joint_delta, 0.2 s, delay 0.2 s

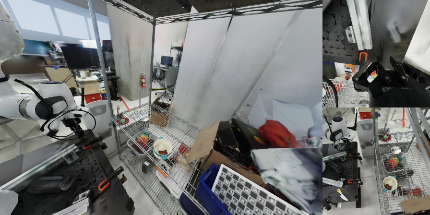R joints 36 13 1 -164 -12 178 37, 261 222 77, 0 0 -100, -21 98 0, 43. Camera 302 -380 576, 65 57 -50, 70 -70 11

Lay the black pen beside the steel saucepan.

R504477494473492504515501
